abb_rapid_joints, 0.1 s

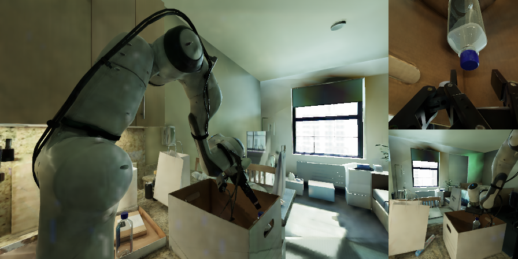R joints -5 22 -5 -124 -64 156 106, 608 -142 222, 28 -45 -85, 84 54 -1, 48. Camera -105 -336 541, 80 59 1, 59 -80 -1
MoveAbsJ [-5.1,22.4,-5.1,-123.8,-64.0,156.0,106.1], vmax, fine, tool0;
g_MoveTo 47.6;

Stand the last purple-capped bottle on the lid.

MoveAbsJ [-5.2,28.1,-6.9,-120.2,-67.4,158.8,109.1], vmax, fine, tool0;
